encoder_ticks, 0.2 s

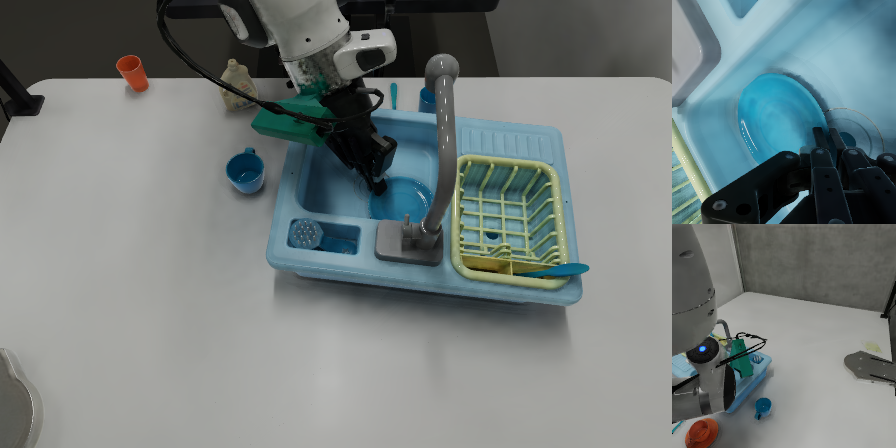R joints -26 52 9 -129 -59 206 -97, 530 44 57, 38 38 -84, -59 -60 -54, 7. Camera 867 -19 590, -46 0 -89, 1 100 0
1747,2644,2155,586,1377,4390,944,7

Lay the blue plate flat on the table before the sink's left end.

1725,2622,2166,568,1354,4378,959,0
